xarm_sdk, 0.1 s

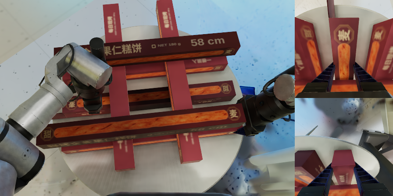R 381 -320 38, -3 24 -97, -99 -11 0, 55. L 453 153 43, -1 11 -99, 99 12 0, 52. Camera 146 -4 901, 36 -2 -93, -1 -100 2
right.set_servo_cartesian([381.3, -319.7, 37.6, 179.9, 14.0, -83.4])
right.set_gripper_position(456)
left.set_servo_cartesian([452.5, 152.7, 42.5, 179.7, -6.1, 96.8])
left.set_gripper_position(429)

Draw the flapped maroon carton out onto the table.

right.set_servo_cartesian([380.8, -318.4, 47.7, 182.9, 13.0, -82.7])
right.set_gripper_position(413)
left.set_servo_cartesian([452.6, 152.8, 42.6, 179.7, -6.2, 96.8])
left.set_gripper_position(384)
